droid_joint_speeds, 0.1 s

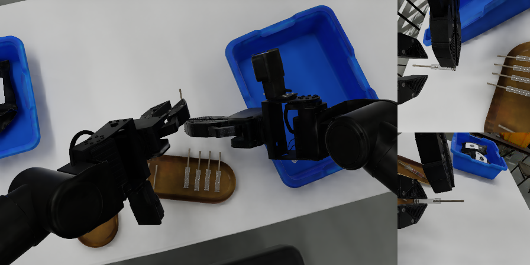R joints -24 -29 45 -71 -74 34 10, 440 -40 108, 33 70 -63, 22 -71 -67, 7. L joints -55 30 -94 -80 -73 -7 -22, 474 -18 139, 44 -50 -75, 22 87 -44, 26. Camera 255 -4 1021, 18 -5 -98, -25 -97 0

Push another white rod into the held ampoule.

[0.10, -0.02, 0.00, -0.10, 0.00, -0.05, -0.06, 1.00, 0.32, 0.39, 0.48, -0.49, 1.14, 0.23, -0.63, 0.74]
